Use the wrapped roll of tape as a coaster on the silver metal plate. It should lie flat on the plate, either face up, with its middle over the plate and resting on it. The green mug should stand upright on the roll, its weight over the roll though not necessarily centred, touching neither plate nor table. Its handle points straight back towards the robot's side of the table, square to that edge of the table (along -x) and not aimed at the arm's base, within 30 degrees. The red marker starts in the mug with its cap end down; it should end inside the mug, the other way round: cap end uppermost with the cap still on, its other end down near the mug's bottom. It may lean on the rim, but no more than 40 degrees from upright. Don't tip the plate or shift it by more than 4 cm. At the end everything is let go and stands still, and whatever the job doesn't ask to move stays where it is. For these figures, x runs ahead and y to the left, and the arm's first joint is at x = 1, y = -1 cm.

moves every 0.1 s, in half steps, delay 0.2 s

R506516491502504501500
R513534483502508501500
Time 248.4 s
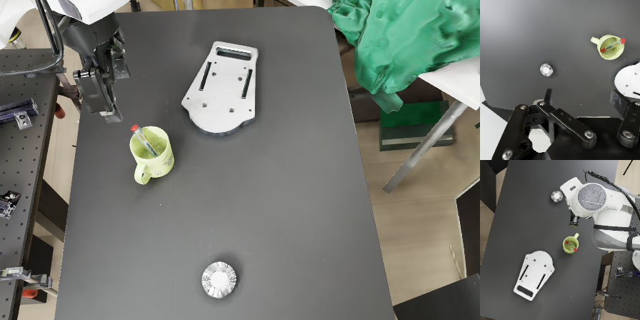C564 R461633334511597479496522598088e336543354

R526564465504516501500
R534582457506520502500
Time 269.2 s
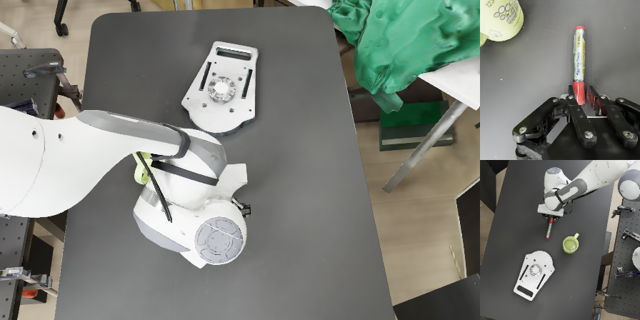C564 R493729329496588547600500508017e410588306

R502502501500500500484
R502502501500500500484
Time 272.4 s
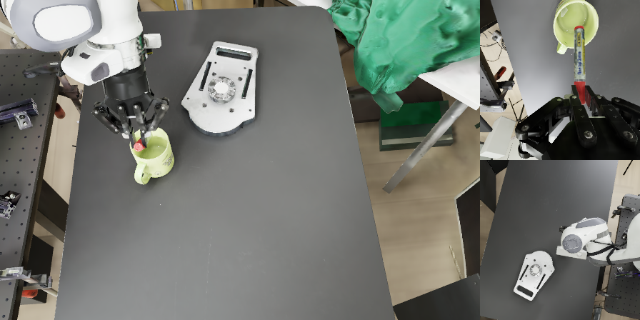C564 R457680343503593463600500508016e367542358

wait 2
R500512506496500499490
R499524510492500498490
R497544520486500498490
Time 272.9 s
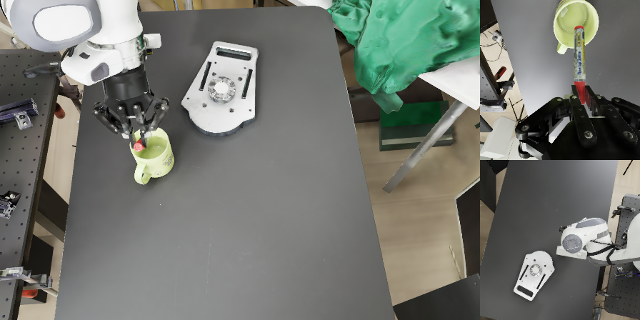C564 R457682344503592461600500508016e368543357

R498554522482500499490
R502558525482500497490
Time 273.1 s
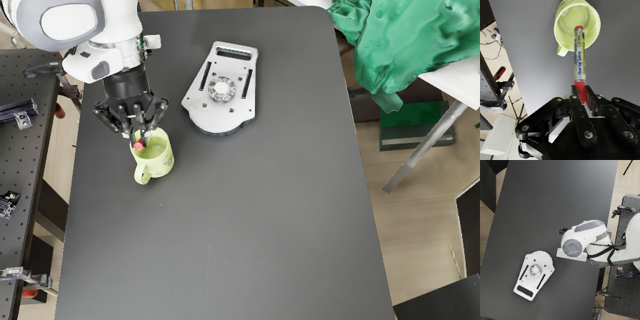C564 R456685345503591458600500508016e372543356

R504558524484500498490
R504554517488500497490
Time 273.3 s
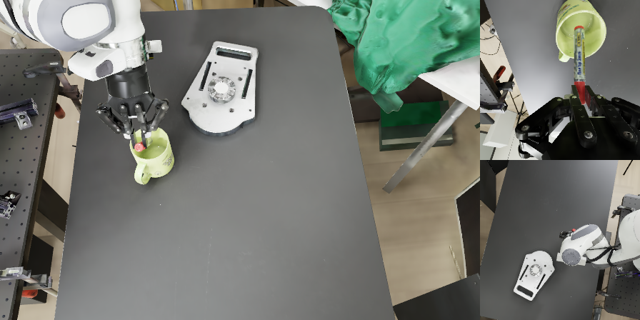C564 R456692349503587451600501508016e381546353

R502554517490500497490
R504542509
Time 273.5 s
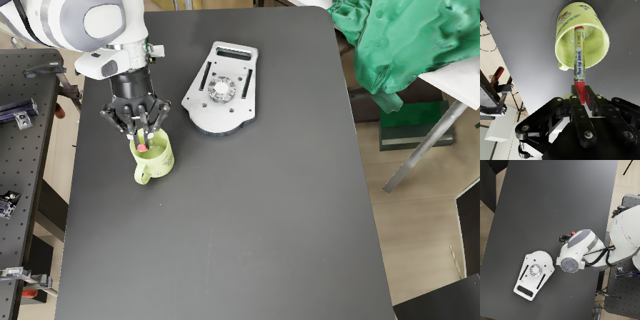C564 R456698351504585448600501508016e388549351

R503530505
R506512502500500500522
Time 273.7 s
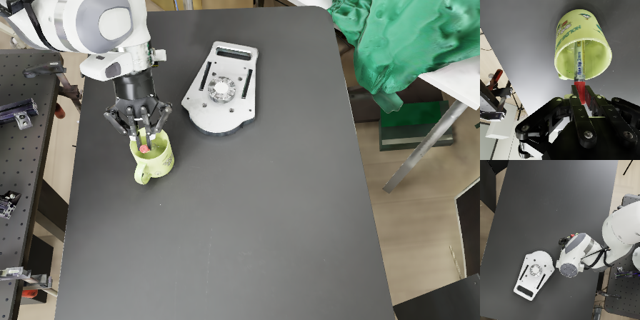C564 R456702352504585447600501508016e392551350

R502504501500500500522
R502502501500500500522
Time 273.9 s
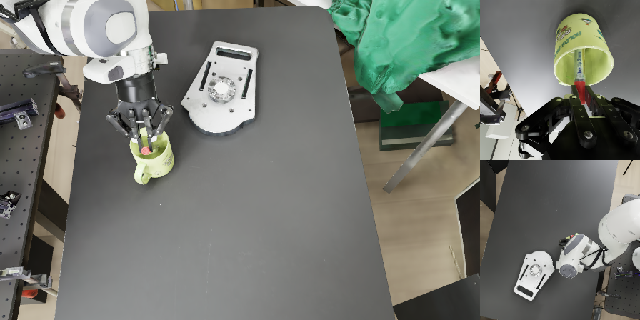C564 R456703352504585447600501508021e394552349

R500502500500500500513
hold
